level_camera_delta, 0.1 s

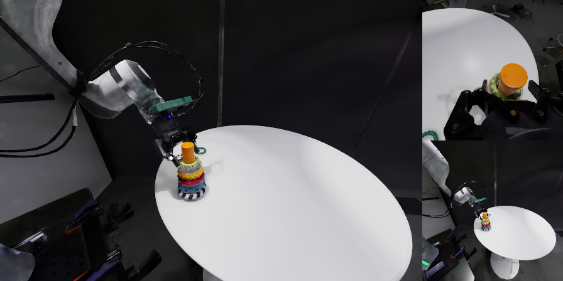R -76 290 404, 57 71 -42, -59 0 -81, 88. Camera 428, -1 48 88, 100 2 0

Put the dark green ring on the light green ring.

R469491537500501500501
